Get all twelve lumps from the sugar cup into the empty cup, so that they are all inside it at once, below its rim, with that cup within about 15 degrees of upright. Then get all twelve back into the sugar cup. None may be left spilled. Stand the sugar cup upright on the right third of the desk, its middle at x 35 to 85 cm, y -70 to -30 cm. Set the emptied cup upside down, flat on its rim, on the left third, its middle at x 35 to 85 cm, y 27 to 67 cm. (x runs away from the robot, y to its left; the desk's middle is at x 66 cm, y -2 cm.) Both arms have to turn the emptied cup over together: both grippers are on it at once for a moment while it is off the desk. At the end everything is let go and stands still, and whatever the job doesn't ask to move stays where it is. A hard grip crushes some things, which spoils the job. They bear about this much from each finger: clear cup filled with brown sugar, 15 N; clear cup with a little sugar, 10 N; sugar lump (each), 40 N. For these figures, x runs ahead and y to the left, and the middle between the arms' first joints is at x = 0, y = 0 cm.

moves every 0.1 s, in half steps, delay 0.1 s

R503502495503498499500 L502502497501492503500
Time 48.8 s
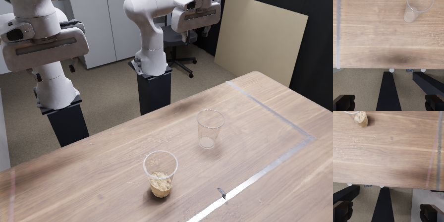C540 R420582388501600496418498442079e356499486 L523586459498600501416499445079e460499555

R507502493507494497500 L504502493501482506500
R517506482513486492500 L511506483503464514500
R524508475517482490500 L515506474503448521500
R532512464522476486500 L521510466506430526500
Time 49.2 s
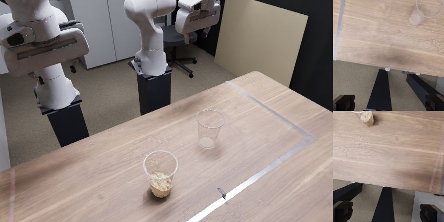C540 R422583385504600502423504437079e358497480 L524586457491600500430494429079e463497550

R538514458524472482500 L522512460509416530500
R540516455526472476500 L524514458515412532500
R540516455524472475500 L522514457518412534500
R541516458519472472500 L522514457523414537500
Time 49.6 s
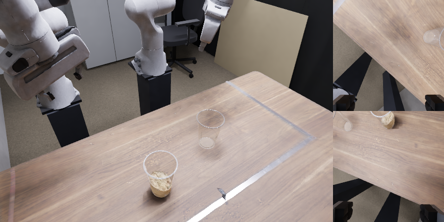C540 R430586377516597520439526425079e365493463 L529590450470595496489492401079e472493536

R542516456517474471500 L522514457524414536500
R541518458515476467500 L524516458529414536500
R540518455514478466500 L522516457530416537500
R539520456510480463500 L521516459532420541500
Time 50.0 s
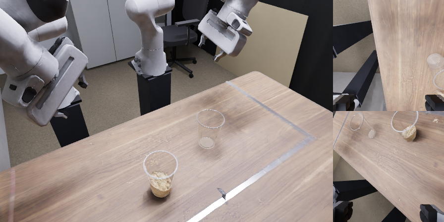C540 R438590369532588536463546420079e375493448 L534593441450586487552518417079e483492523

R540522459507480464500 L524520458534420542500
R541524458506482463500 L521520459539422543500
R541524458503484463500 L521522459540424544500
R538524458500488461500 L518522459541426547500
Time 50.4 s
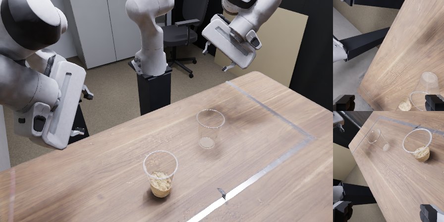C540 R447595360548575545489557418079e386496435 L538598433437573474577556470079e494495513

R537526460495490461500 L520526460541426550500
R537528463494492459500 L517528463542430552500
R540532462492494461500 L517528461543432554500
R539534464488496461500 L516530462544434556500
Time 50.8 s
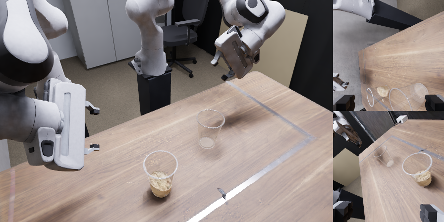C540 R455600352564560547511553416079e393502424 L542604426430558458549581531079e503499505

R538536465485498461500 L513532463543436558500
R536538469481500463500 L512536467542438560500
R535542470480502465500 L511538469542440562500
R534546475477506465500 L507538471541442564500
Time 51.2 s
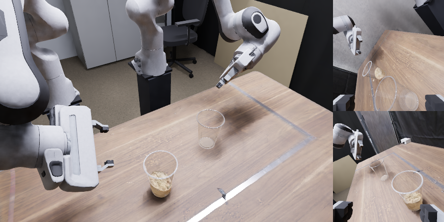C540 R462608345579546541525537411079e398509415 L544611419432544441487572568079e510504499

R533550476476506467500 L505540472540442566500
R527550482476508472500 L501540477536448565500
R523546487475510473500 L499540480532452560500
R516536494478510478500 L500532486524462550500
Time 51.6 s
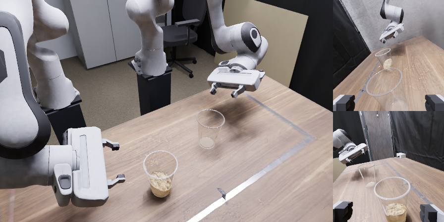C540 R469618341590533530527514405079e401516408 L545619414441531426431529567079e515508495

R511532498484508484500 L500524490519472540500
R507520497490504491500 L500514493511482527500
R504512498493504496500 L502510494506488516500
R501504498 L499506497503494507500
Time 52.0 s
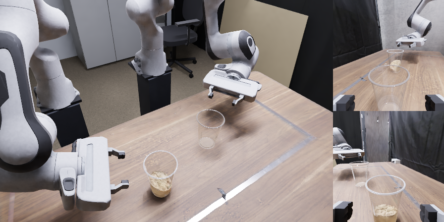C540 R471624341594526523523501403079e402519405 L545623412448527419416502554079e517510492

hold
hold
hold
R506514502 L497512493
R512526503 L493526488
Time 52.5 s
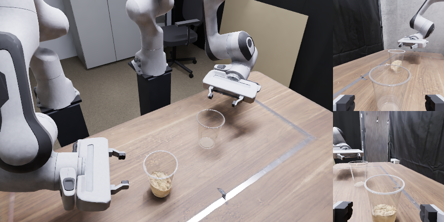C540 R471624341594526522523501403079e403520404 L545624412449526418415500553079e518511492

R528558509 L486558478
R538578511 L482578469
R545584511 L478582461
R545576509 L479574459
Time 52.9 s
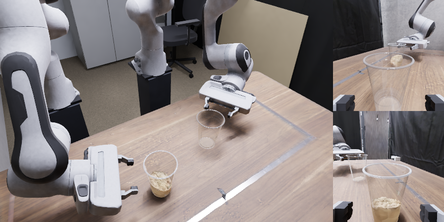C540 R476637343594526522523501403079e407526400 L541636407449526418415500553079e522518486

R540554505 L483554464
R534544506 L484544470
R533530505 L486530474
R529524503 L486524474
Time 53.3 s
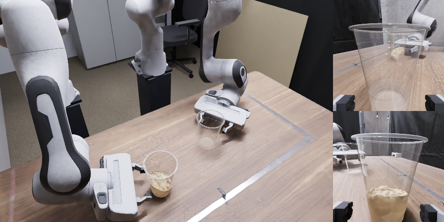C540 R484648346594526522523501403079e412535397 L537647400449526418415500553079e525526479

R528518505 L486518474
R530516506 L486514474
R528510505 L487510477
R527508503 L488506478
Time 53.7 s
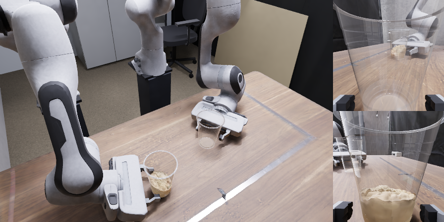C540 R490651347594526522523501403079e414538397 L534650395449526418415500553079e525529476

R516504501 L491504484
R509504501 L494502491
R504502501 Le508502506
R503502499 Le508502506
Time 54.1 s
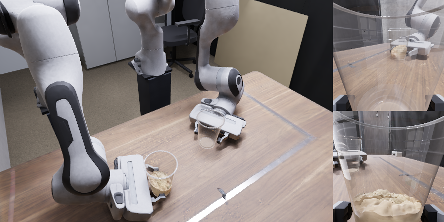C540 R493651348594526522523500403079e415539397 L532651393449526418415500553079e525530475

hold
hold
hold
hold
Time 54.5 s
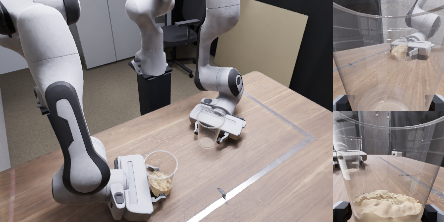C540 R493651348594526522522500403079e415539397 L532651393449526418415500552079e526530476

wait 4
R500500500500500500490 L501500498500500500493
R500498500500500500490 L500498500500500500493
R500496500 L500496500
R500494500 L500494500
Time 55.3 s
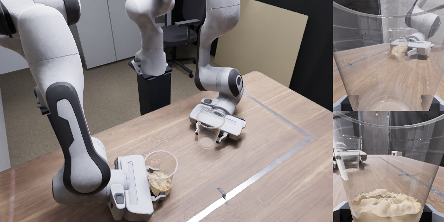C540 R493652347594526522522500403069e416539397 L532651392449526418415500553070e526530476

R500490500 L500490500
R500488500 L499488502
R499490502 L499492502
R499496502
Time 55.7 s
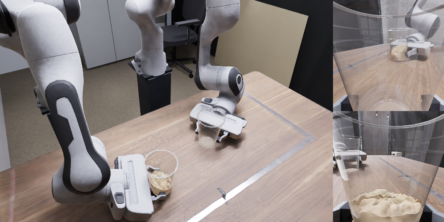C540 R494650347594526522522500403069e415539397 L532649392449526418415500553070e525530476

hold
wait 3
R499486502 L500490500
R498476503 L500480500
R493452522502498501500 L501460488498500499500
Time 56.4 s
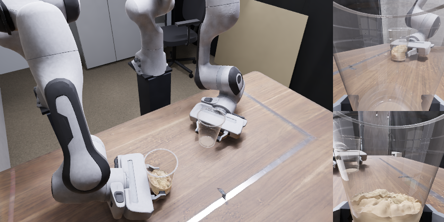C540 R494649347594526522522500403069e415537398 L533648392449526418415500553070e525528476

R489440538503496502500 L500446478498502496500
R486438553514488507500 L500446468492502490500
R485448555523482513500 L499454466488502485500
R486464546527478513500 L501468467485502483500
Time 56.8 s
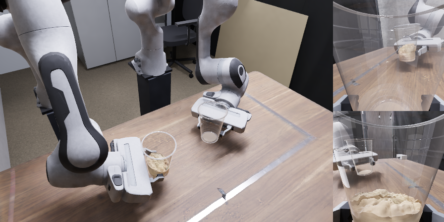C540 R491637356591528529528509404069e412527404 L533638387449525418416507554070e521523478

R485472540527480513500 L501476467485502480500
R488476540527480513500 L500476468485502480500
R489474541525478512500 L498478467483502482500
R490472544525478512500 L501478467483502482500
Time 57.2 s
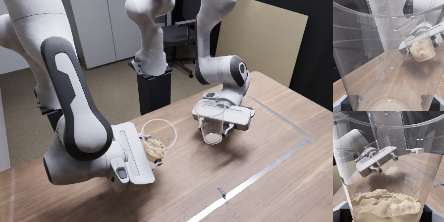C540 R489631365583529549540531414069e410523406 L533632381450523416420525554070e519522478

R489474541526478515500 L502480465485502480500
R489476541526478515500 L497482464485502480500
R491476542527478513500 L497484462483502482500
R493478543527480513500 L497486462483502482500
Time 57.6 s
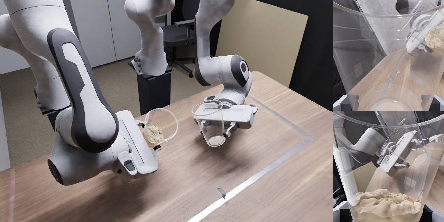C540 R486625375570526567548552429069e410521407 L532627374451520415427543552070e518522477

R493480543527480513500 L499488463483502482500
R496480545525478512500 L495486461483502482500
R496482548525478512500 L495486458483502482500
R500482553522482510500 L491490453487502484500
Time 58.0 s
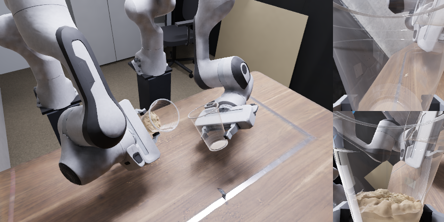C540 R485621385556517581551569449069e411522407 L531623366451516414435559548070e517523474

R504482558519486508500 L486490449489502488500
R507488546509492504500 L486496459494500494500
R510492528 L491500474
R504496508 L498502492e509506501
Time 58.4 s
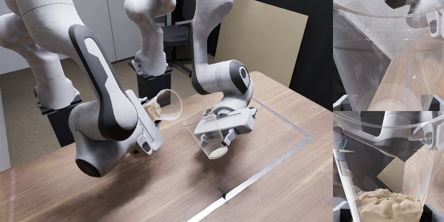C540 R486618395548511587552576462069e412521409 L528622357451515414441567545070e516526472

Le509504504
L504500498
hold
hold
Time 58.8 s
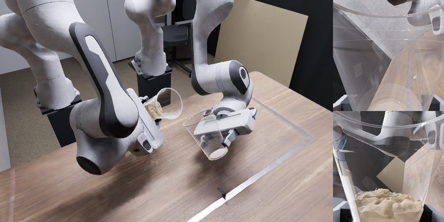C540 R486618396548511587552576461069e412521409 L528622357452515414440566545070e516526472

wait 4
R502496501504500505500 L500498500498500496500
R501490498508500510500 L499496502497500493500
R502476497514498519500 L498490503492500490500
R502466494518498527500 L498482503488500485500
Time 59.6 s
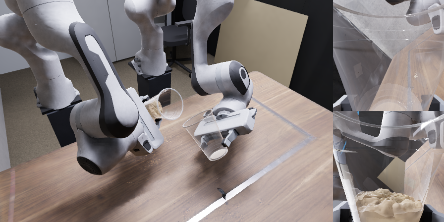C540 R486617396548510587547581465069e412521409 L528621357452515414443569544070e516526472

R503456492523496535500 L497480505487498484500
R503454492525494538500 L497480505487498484500
R503454488526494537500 L495482504488498485500
R505454486526494537500 L498484503488498485500
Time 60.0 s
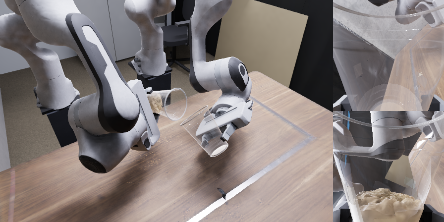C540 R487608395543506590525595481069e411520410 L528618357454513412452579537070e515524473

R507454486528494538500 L498488503491498489500
R510456485528492538500 L498492503493500493500
R516460484529494536500 L498498503498500499500
R518462481529496536500 L499504502504500505500
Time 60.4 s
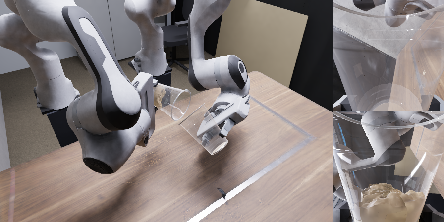C540 R489598392539499592497600502069e411520409 L527616357455511412457584532070e515523474

R522464478529498536500 L498512503508500510500
R525464481528500538500 L496516502509500511500
R528466480528500538500 L496520502510500514500
R529468479529500536500 L494518501513500516500
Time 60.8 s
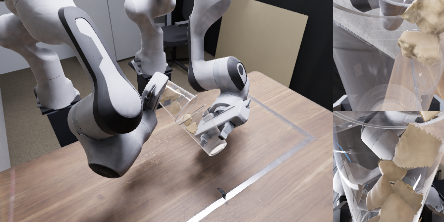C540 R494591388539490591470593523069e412523407 L527619358454512412450579537070e515524473

R532474474529500536500 L492524504517502521500
R534480475527500535500 L491528506521502526500
R534484475525498534500 L487534508524500533500
R533486476525498534500 L483534510525500534500
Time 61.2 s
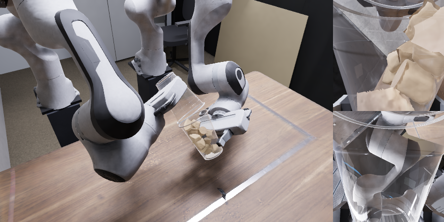C540 R500586383543483589447574540069e413526405 L525625359451516414437562547071e516526472

R531490475525500531500 L478532514527500535500
R530494477523500530500 L479530517529500536500
R529496479520500528500 L478526519527500535500
R528498480518500524500 L475524519525502534500
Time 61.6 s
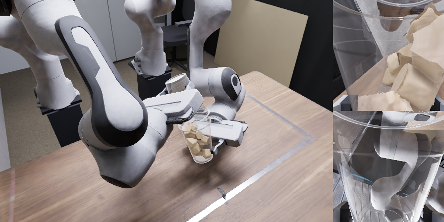C540 R506584378547478585432552552069e414530403 L520632363447519418424531557071e517528471

R523500484515500520500 L479518517519502530500
R518502488513500516500 L483512515516500523500
R513502492508500510500 L491506510512500515500
R508502496503500507500 L490500508506500509500
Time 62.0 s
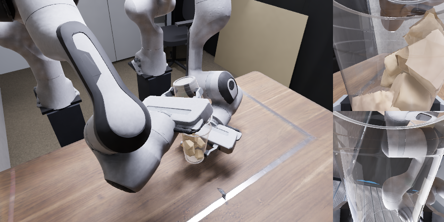C540 R510583375551475583426536556069e415532402 L516636366442520421420507560071e518530470

R504502498 L496498502e510500507
Le510500507
hold
hold
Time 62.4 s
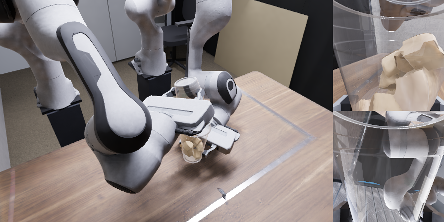C540 R511583374551476582425535557069e416533401 L515636366442520421420503560071e520530471

hold
hold
hold
hold
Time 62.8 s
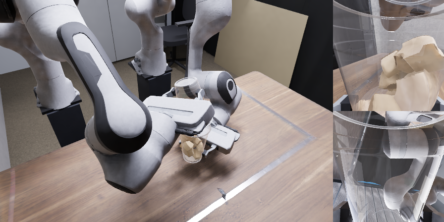C540 R511584374551476582425534557069e416533401 L515636366442520421420503560071e520530471

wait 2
R496500502498500496500 L504496498498500496500
R493498507496500492500 L506494494494500491500
R481498514488500482500 L515488488488500482500
R472498520482500476500 L521484483481500475500
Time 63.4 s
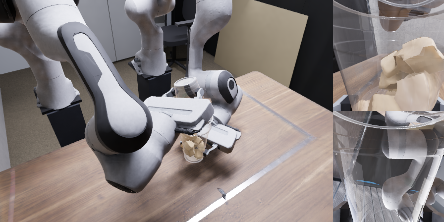C540 R510584375550476583427540555069e415532402 L516635366443520420421510560071e519529471

R464502524477500473500 L526476479478500468500
R463506526475500469500 L526472479475500466500
R462510528475500466500 L524468482473498465500
R462512528476500467500 L523468484473498465500
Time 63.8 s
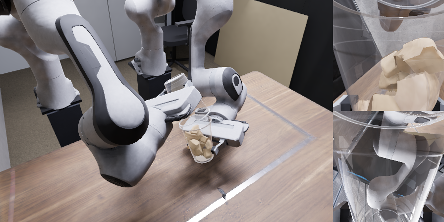C540 R504585380545480587438564546069e414528403 L522630361447518417427539556071e519528472

R463516526476500467500 L521466487474498463500
R465518527475500466500 L517462485474500463500
R467524524475500466500 L513458487475500466500
R467526524475500466500 L513458492475498466500
